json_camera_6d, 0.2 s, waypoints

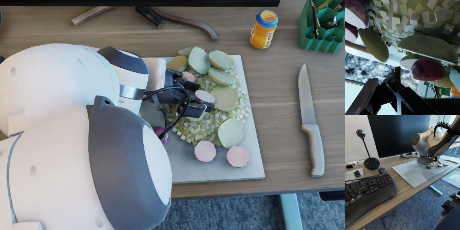R 71 -39 967, 79 16 60, -38 -64 67, 72. Camera 861, 6 -54 -84
{"arm": {"position": [0.071, -0.039, 0.967], "rotation": [-0.486, 0.755, 0.441, -0.382, -0.637, 0.670], "gripper": 0.072}}

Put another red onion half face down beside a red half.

{"arm": {"position": [0.073, -0.042, 0.969], "rotation": [-0.480, 0.756, 0.446, -0.385, -0.638, 0.667], "gripper": 0.071}}
